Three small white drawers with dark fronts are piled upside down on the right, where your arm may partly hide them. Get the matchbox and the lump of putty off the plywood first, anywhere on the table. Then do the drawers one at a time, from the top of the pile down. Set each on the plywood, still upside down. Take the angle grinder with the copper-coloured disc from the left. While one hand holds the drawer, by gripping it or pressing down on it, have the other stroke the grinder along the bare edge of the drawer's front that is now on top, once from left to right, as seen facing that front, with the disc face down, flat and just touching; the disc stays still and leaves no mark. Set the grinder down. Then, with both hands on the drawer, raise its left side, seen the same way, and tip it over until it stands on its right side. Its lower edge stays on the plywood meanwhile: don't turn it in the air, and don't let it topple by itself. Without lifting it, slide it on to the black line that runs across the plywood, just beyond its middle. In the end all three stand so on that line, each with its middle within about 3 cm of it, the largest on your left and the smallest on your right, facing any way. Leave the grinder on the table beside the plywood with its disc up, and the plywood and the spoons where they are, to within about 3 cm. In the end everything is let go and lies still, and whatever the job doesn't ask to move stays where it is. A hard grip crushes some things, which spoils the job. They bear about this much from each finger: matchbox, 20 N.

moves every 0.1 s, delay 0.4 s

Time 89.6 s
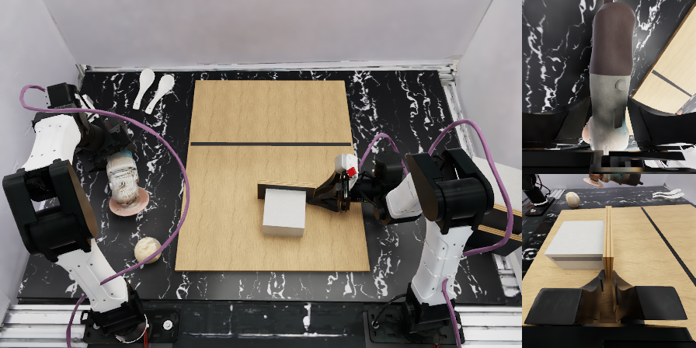C559 R527734370401512508508499600013 L410724393513589545583466544074

L522515484494505484490
L523515483494505484490
L523516483494505484490
L523516482493505484490
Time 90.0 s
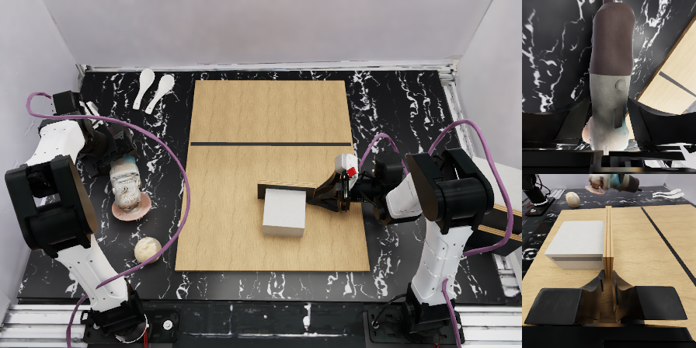C559 R527734370401512508508499600013 L410729394513589544583466544074

L523516483492505484490
L523517483492505484490
L524517482492504484490
L524515480491504484490
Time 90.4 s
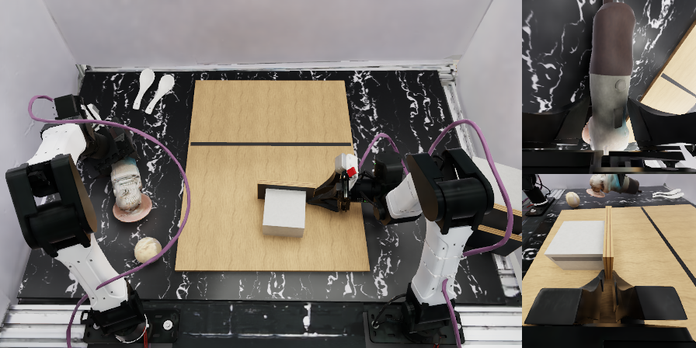C559 R527734370401512508508499600013 L410732394513588546583465543074

L524513479491504484490
L524511478490504484490
L524511478490504484490
L524511478490504484490
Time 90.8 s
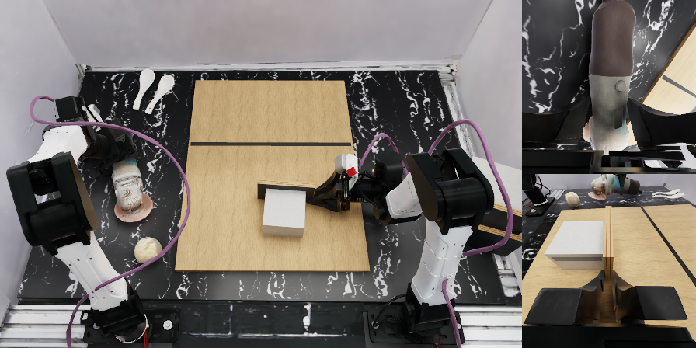C559 R527734370401512508508499600013 L410734396513587547584465542074

L524510479491504484490
L522508479491503486490
L520504480492503488490
L518504481492503490490
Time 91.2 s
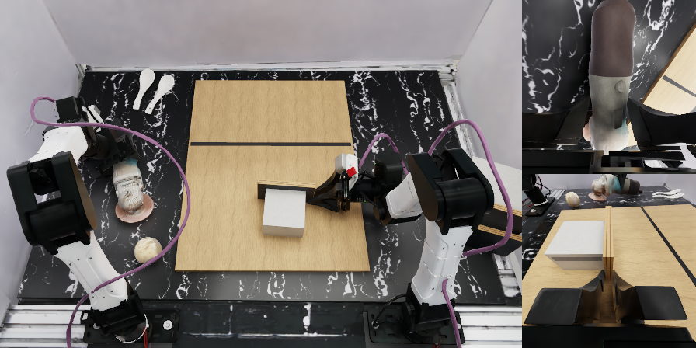C559 R527734370401512508508499600013 L410734396514587547584464541074

L517503482492502491490
L514503484493502492490
L510503487494501495490
L507502490496501496490
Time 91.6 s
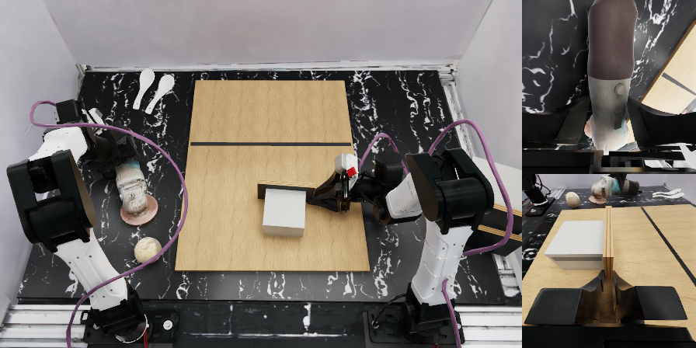C559 R527734370401512508508499600013 L412736395520587545582460541074

L504502493497500498490
L503502495
L501502496
L501502496
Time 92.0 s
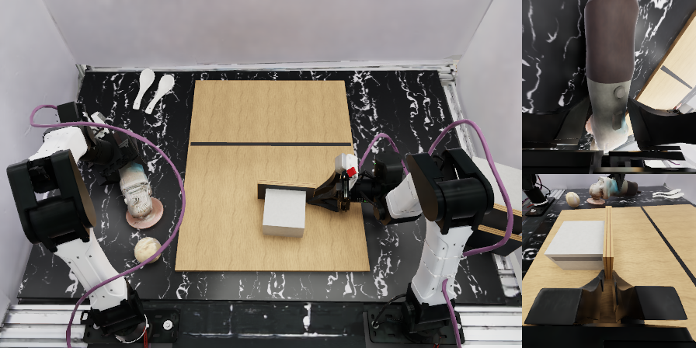C559 R527734370401512508508499600013 L415736392526587542580456541074

L501502497
L501501498
L501501498
L500501498
L500501498
L500501498
L501501498
L501501498
L500501498
L500501498
L500501498
L500498497499500500517
L499494496499500500517
L499494496499500500516
L492497502501501505500
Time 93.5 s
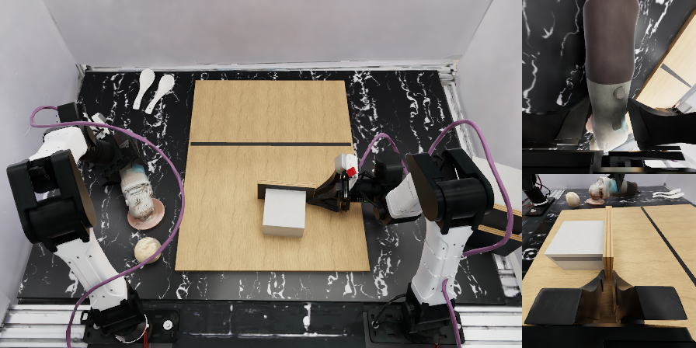C559 R527734370401512508508499600013 L416736391527587541580456541074

L482484497502501507500
L476467489503501508500
L481455486506507509500
L487449490510514511500
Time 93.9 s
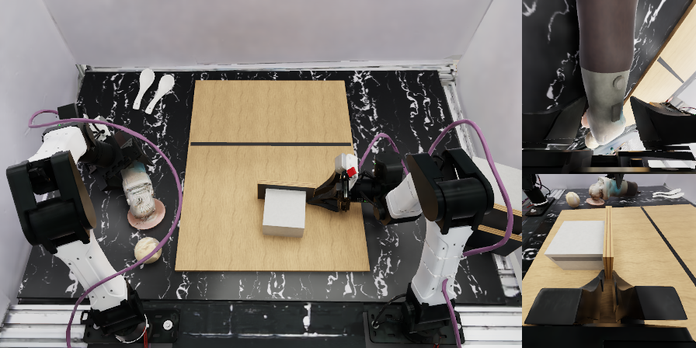C559 R527734370401512508508499600013 L419735389533587538576452544090

L499461498512522513500
L508476501512527514500
L513487503511529515500
L518489506513531515500
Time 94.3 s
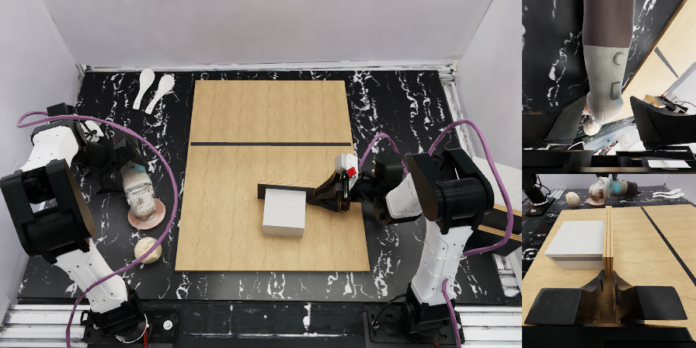C559 R527734370401512508508499600013 L419726383535586537574450545090

L517485509515531515500
L519484509516532514500
L517484511517532514500
L515484512519531514500
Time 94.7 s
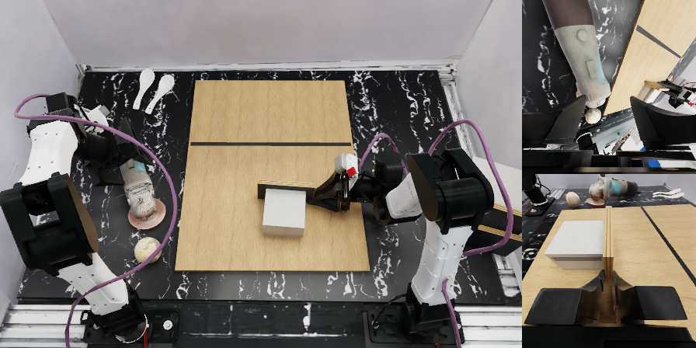C559 R527734370401512508508499600013 L425716380541584536582449526090

L516485513519531513500
L518486513519531513500
L519487514520531513500
L520489514520531513500
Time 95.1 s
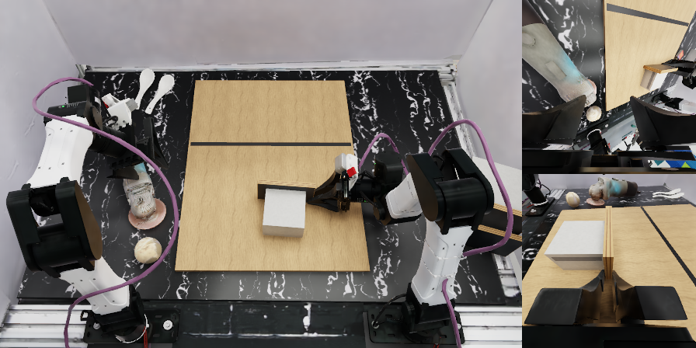C559 R527734370401512508508499600013 L436711378548582530586450499090

L521492514520530512500
L522493516521530512500
L524496517521530511500
L525498518522530511500
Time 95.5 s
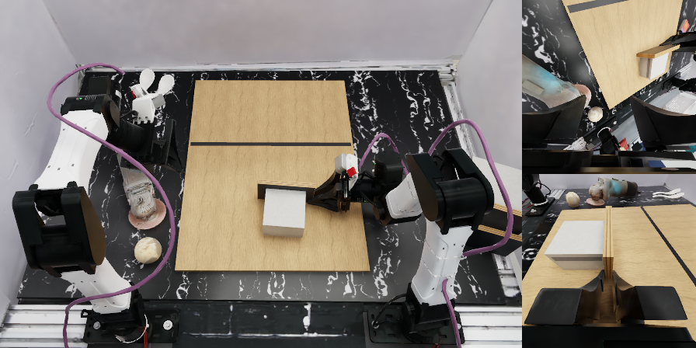C559 R527734370401512508508499600013 L447707376554581524583452471090

L527501519522530510500
L528504520521530510500
L529506521521530510500
L530508523521530510500
